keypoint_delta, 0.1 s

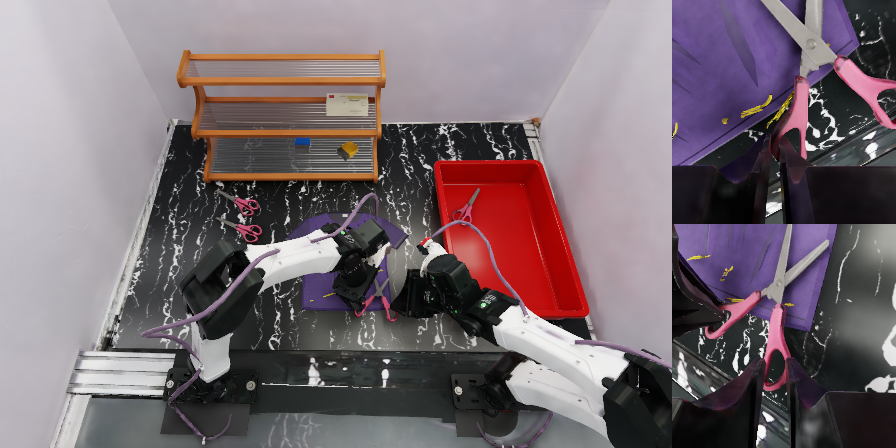R 135 881 314, -55 70 45, 83 51 22, 16. L 43 908 323, 28 96 -3, 82 -25 -51, 7. Camera 947, -1 86 51, 100 1 0

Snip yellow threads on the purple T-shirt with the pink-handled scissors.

R500499499497498497489495497 L500500500494502503506498496
